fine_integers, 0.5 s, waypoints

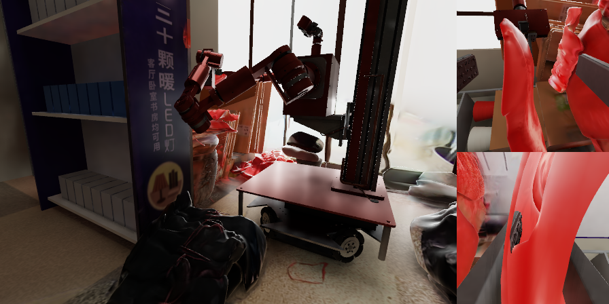R 621 -94 735, 50 87 -5, 3 3 100, 19. L 479 72 757, 40 -91 -14, -5 13 -99, 94. Camera -194 1065 626, 49 -84 -22, -86 -51 1
62061,-9405,73531,5393,19790,18966,1907,47914,7212,75695,-4445,21384,-18577,9400

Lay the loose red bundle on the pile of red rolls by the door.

57150,-18218,80677,8253,18342,16351,0,47875,7012,75190,-4484,21511,-18574,9400
